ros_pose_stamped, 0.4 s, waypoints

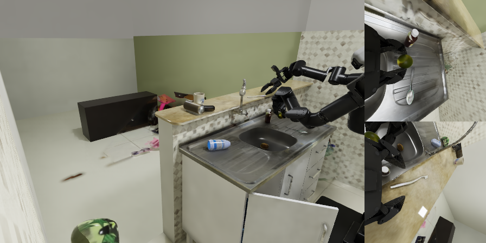R 729 -98 923, 44 59 -67, 80 -60 0, 92. L 527 -57 787, 12 -65 -75, -99 1 -17, 44. Camera -187 1546 1346, 72 -60 -36, -64 -77 0
right_pose: {position: {x: 0.7289, y: -0.0982, z: 0.9225}, orientation: {x: -0.818, y: -0.408, z: -0.361, w: 0.183}}
right_gripper: {position: 0.0921}
left_pose: {position: {x: 0.5270, y: -0.0569, z: 0.7870}, orientation: {x: 0.638, y: -0.683, z: 0.300, w: 0.192}}
left_gripper: {position: 0.0440}

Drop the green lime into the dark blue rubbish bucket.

right_pose: {position: {x: 0.7288, y: -0.0980, z: 0.9226}, orientation: {x: -0.818, y: -0.408, z: -0.362, w: 0.183}}
right_gripper: {position: 0.0924}
left_pose: {position: {x: 0.4600, y: -0.0271, z: 0.7721}, orientation: {x: 0.585, y: -0.653, z: 0.354, w: 0.324}}
left_gripper: {position: 0.0000}
